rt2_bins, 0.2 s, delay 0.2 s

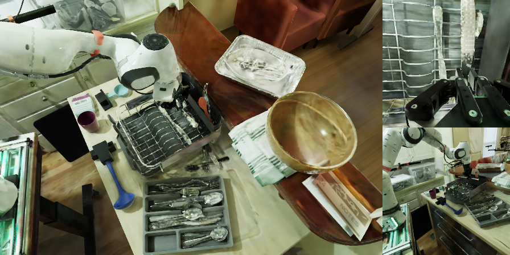R 733 147 171, 16 5 -99, 93 32 16, 14. Camera 636 -406 960, 13 49 -86, 97 -25 1

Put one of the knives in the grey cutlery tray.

0 125 105 129 125 130 143 254
